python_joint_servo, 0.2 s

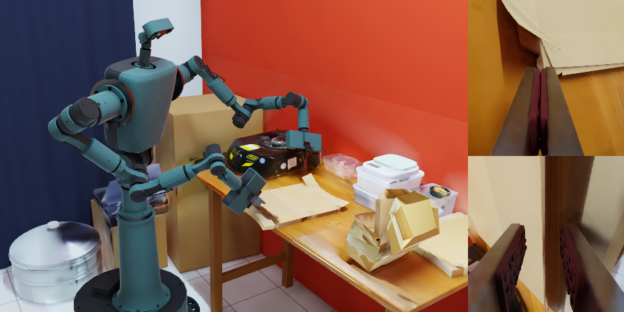R joints 136 -123 80 74 9 -80 -119, 477 -23 50, 32 65 -69, -49 -51 -71, 19. L joints -137 -66 121 -83 -61 79 21, 562 323 82, 18 -54 -82, -76 -61 23, 0. Camera 962 -1614 843, -32 88 -34, 94 34 0
right.servo_j([2.367, -2.148, 1.394, 1.295, 0.153, -1.393, -2.071])
right.gripper.move(0.019)
left.servo_j([-2.399, -1.156, 2.113, -1.447, -1.070, 1.381, 0.367])
left.gripper.move(0.000)

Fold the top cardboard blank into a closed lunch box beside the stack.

right.servo_j([2.371, -2.148, 1.396, 1.276, 0.154, -1.379, -2.073])
right.gripper.move(0.016)
left.servo_j([-2.398, -1.177, 2.114, -1.400, -1.057, 1.356, 0.395])
